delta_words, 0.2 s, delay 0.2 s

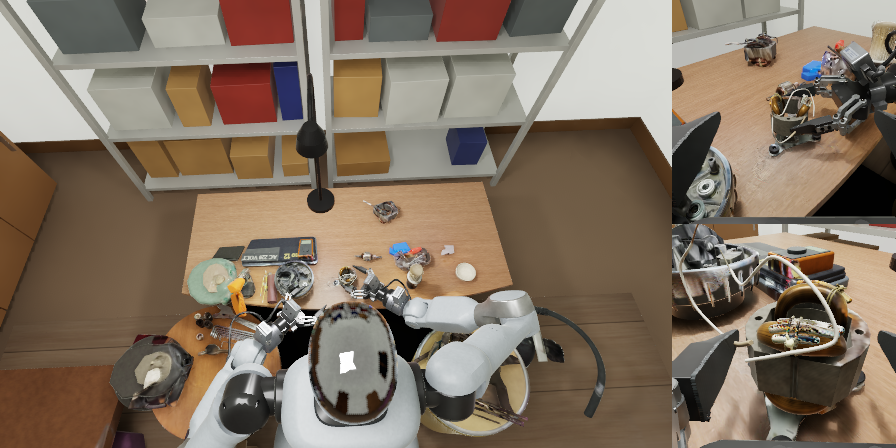R 29 1345 561, -81 18 56, 57 1 82, 87. L -79 1229 440, 67 21 71, 73 0 -68, 98. Camera 1556, -1 86 50, 100 1 0

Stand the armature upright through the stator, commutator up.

R down 2 near 2 tipaway 0 open 1 L right 0 open 1
